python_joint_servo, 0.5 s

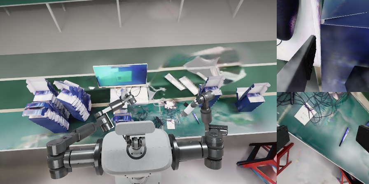R joints 133 -60 -92 -114 42 139 -19, 391 -432 319, 21 0 -98, 63 -77 14, 94. L joints -130 -115 150 -28 -4 76 32, 612 129 102, 24 26 -94, -97 3 -24, 22. Camera -178 -5 1556, 53 -3 -85, -6 -100 -1
right.servo_j([2.318, -1.055, -1.611, -1.988, 0.740, 2.422, -0.335])
right.gripper.move(0.094)
left.servo_j([-2.276, -2.011, 2.614, -0.494, -0.065, 1.324, 0.562])
left.gripper.move(0.022)

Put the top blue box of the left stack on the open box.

right.gripper.move(0.093)
left.servo_j([-2.275, -1.928, 2.559, -0.639, -0.117, 1.262, 0.642])
left.gripper.move(0.032)
